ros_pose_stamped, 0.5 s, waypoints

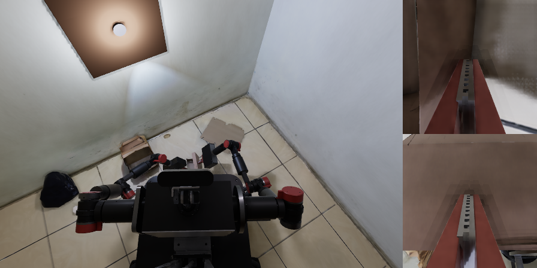R 390 -35 125, -7 57 -82, -99 -11 1, 0. L 377 66 22, -1 -62 -79, -20 77 -60, 0. Camera -129 -40 1490, 48 -1 -88, -2 -100 0
right_pose: {position: {x: 0.3904, y: -0.0350, z: 0.1245}, orientation: {x: -0.710, y: 0.636, z: 0.226, w: 0.199}}
right_gripper: {position: 0.0000}
left_pose: {position: {x: 0.3765, y: 0.0661, z: 0.0222}, orientation: {x: 0.096, y: -0.941, z: 0.324, w: 0.036}}
left_gripper: {position: 0.0000}

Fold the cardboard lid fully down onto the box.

right_pose: {position: {x: 0.3896, y: -0.0121, z: 0.1128}, orientation: {x: -0.710, y: 0.638, z: 0.224, w: 0.198}}
left_pose: {position: {x: 0.3766, y: 0.0638, z: 0.0223}, orientation: {x: 0.096, y: -0.941, z: 0.324, w: 0.036}}
